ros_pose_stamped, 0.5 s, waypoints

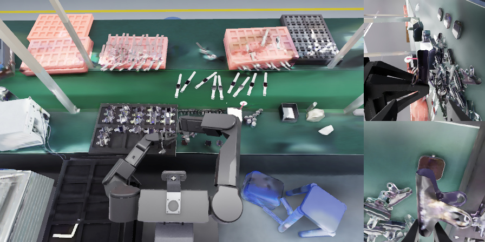R 479 -35 124, 0 -1 -100, -17 99 -1, 13. L 441 30 132, 17 -97 -17, -4 16 -99, 45. Camera -86 -47 1352, 47 3 -88, 2 -100 -2
right_pose: {position: {x: 0.4786, y: -0.0351, z: 0.1240}, orientation: {x: 0.084, y: -0.996, z: 0.004, w: 0.002}}
right_gripper: {position: 0.0125}
left_pose: {position: {x: 0.4408, y: 0.0298, z: 0.1320}, orientation: {x: -0.071, y: 0.760, z: -0.644, w: 0.055}}
left_gripper: {position: 0.0448}

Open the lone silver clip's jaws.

right_pose: {position: {x: 0.4797, y: -0.0315, z: 0.1267}, orientation: {x: 0.086, y: -0.996, z: -0.001, w: 0.000}}
right_gripper: {position: 0.0000}
left_pose: {position: {x: 0.4438, y: 0.0307, z: 0.1330}, orientation: {x: -0.069, y: 0.762, z: -0.641, w: 0.059}}
left_gripper: {position: 0.0452}
